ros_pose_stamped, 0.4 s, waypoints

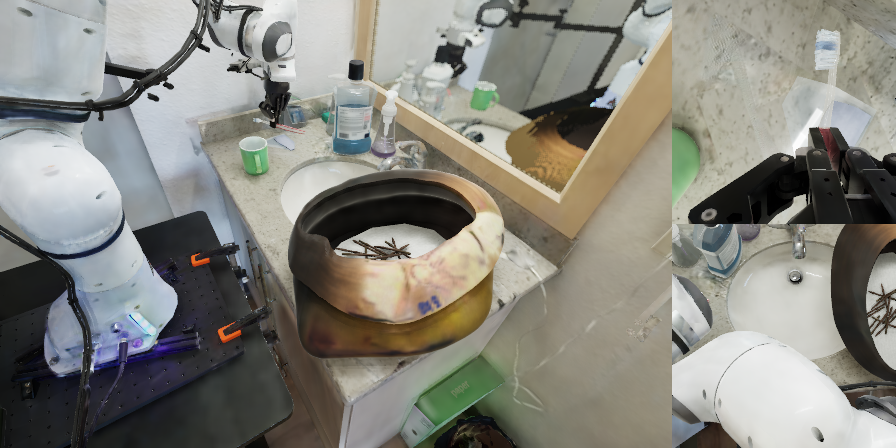R 482 412 74, -9 15 -98, 86 51 -1, 9. Camera 128 -498 565, 40 60 -69, 85 -52 3
pose: {position: {x: 0.4820, y: 0.4120, z: 0.0744}, orientation: {x: -0.495, y: -0.864, z: -0.041, w: 0.077}}
gripper: {position: 0.0091}

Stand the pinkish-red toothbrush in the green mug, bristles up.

pose: {position: {x: 0.4055, y: 0.3925, z: 0.1647}, orientation: {x: -0.449, y: -0.834, z: -0.140, w: 0.288}}
gripper: {position: 0.0000}
